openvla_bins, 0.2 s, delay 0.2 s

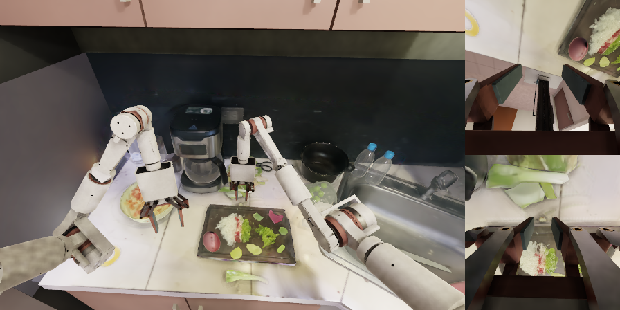R 36 166 796, 0 77 64, 100 5 -6, 29. L -179 202 568, 7 90 42, 96 -17 21, 63. Base. Camera 843, 0 -77 -64

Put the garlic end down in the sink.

126 144 138 127 128 128 92 128 128 128 128 128 128 207 128 128 128
